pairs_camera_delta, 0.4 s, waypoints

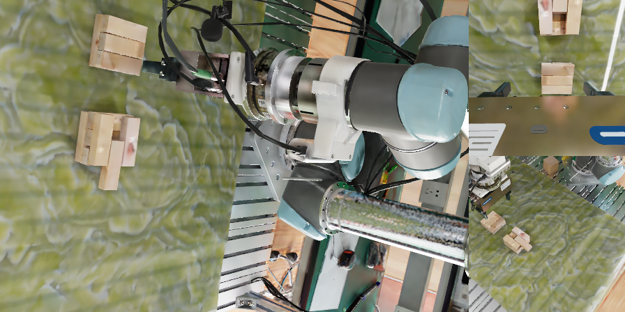R -77 -119 739, -79 -19 59, -59 -3 -80, 110. Camera 640, 79 20 -59

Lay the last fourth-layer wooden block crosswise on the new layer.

done
